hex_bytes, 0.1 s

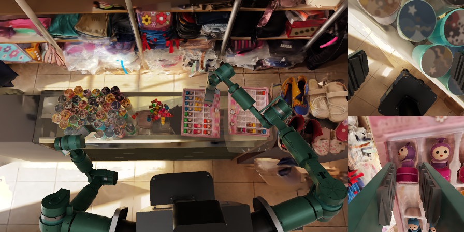R 179 1228 522, 4 98 21, -18 21 -96, 22. L -438 1164 257, -1 96 29, 74 -19 65, 80. Camera 1272, -1 95 30, 100 1 0

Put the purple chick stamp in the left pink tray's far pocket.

80F8038048087F87ECC5F800800800800800800005
